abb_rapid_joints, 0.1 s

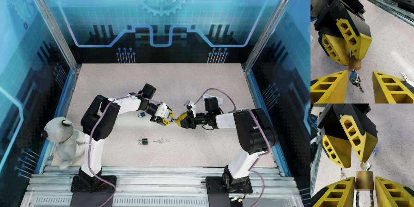R joints 12 100 38 12 -60 -17, 298 -93 77, 13 91 -39, 84 -31 -45, 24. L joints -32 120 76 -19 58 74, 300 -47 85, -25 -84 -48, -89 39 -23, 32. Camera -166 19 938, 55 1 -83, 1 -100 -1
T_ROB_R: MoveAbsJ [11.7,100.4,38.4,11.6,-59.8,-17.4], vmax, fine, tool0;
T_ROB_R: g_MoveTo 23.8;
T_ROB_L: MoveAbsJ [-31.6,119.6,75.6,-19.0,57.8,73.9], vmax, fine, tool0;
T_ROB_L: g_MoveTo 31.6;

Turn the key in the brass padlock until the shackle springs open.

T_ROB_R: MoveAbsJ [12.1,93.7,28.6,17.9,-54.4,-21.1], vmax, fine, tool0;
T_ROB_R: g_MoveTo 17.6;
T_ROB_L: MoveAbsJ [-25.5,112.5,66.2,-17.3,59.0,73.1], vmax, fine, tool0;
T_ROB_L: g_MoveTo 31.1;
